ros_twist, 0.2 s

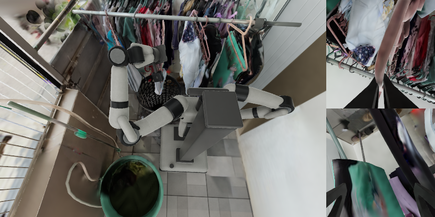R 242 -195 628, 78 -3 -62, 32 87 37, 89. L 171 207 1142, 68 -31 -67, 8 93 -35, 5. Camera -343 175 1606, 45 3 -89, 3 -100 -2

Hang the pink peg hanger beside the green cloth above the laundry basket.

right_twist: {linear: {x: 0.000, y: 0.000, z: 0.000}, angular: {x: 0.00, y: 0.00, z: 0.00}}
right_gripper: {position: 0.089}
left_twist: {linear: {x: 0.188, y: 0.091, z: -0.078}, angular: {x: 0.03, y: 0.17, z: 0.07}}
left_gripper: {position: 0.000}
